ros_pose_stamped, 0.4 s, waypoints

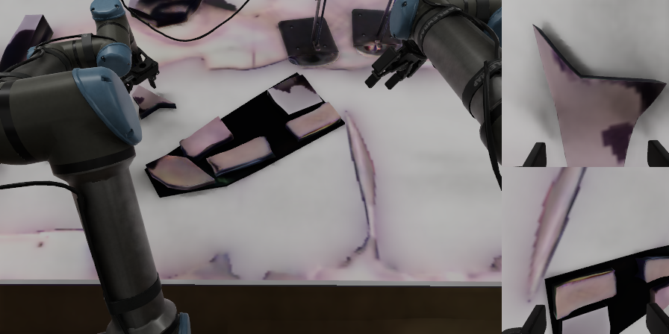R 627 -304 202, -16 48 -86, -42 76 50, 87. L 764 355 24, 0 0 -100, -74 67 0, 87. Camera 1 -1 862, 51 1 -86, 1 -100 -1
right_pose: {position: {x: 0.6270, y: -0.3040, z: 0.2021}, orientation: {x: 0.228, y: -0.937, z: -0.263, w: 0.020}}
right_gripper: {position: 0.0872}
left_pose: {position: {x: 0.7638, y: 0.3551, z: 0.0240}, orientation: {x: 0.404, y: -0.915, z: 0.000, w: 0.000}}
left_gripper: {position: 0.0874}

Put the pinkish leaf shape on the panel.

right_pose: {position: {x: 0.6271, y: -0.3040, z: 0.2021}, orientation: {x: 0.228, y: -0.937, z: -0.263, w: 0.021}}
left_pose: {position: {x: 0.7636, y: 0.3552, z: 0.0131}, orientation: {x: 0.404, y: -0.915, z: 0.000, w: 0.001}}
left_gripper: {position: 0.0476}
